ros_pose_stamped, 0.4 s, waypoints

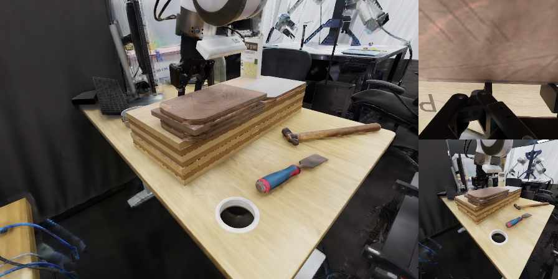R 668 209 177, 30 4 -95, -13 99 0, 61. Camera 164 513 357, 70 -51 -50, -61 -79 -4
pose: {position: {x: 0.6675, y: 0.2090, z: 0.1773}, orientation: {x: -0.066, y: 0.986, z: 0.012, w: 0.154}}
gripper: {position: 0.0607}

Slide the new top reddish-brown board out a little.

pose: {position: {x: 0.6470, y: 0.2079, z: 0.1808}, orientation: {x: -0.061, y: 0.987, z: 0.012, w: 0.149}}
gripper: {position: 0.0601}
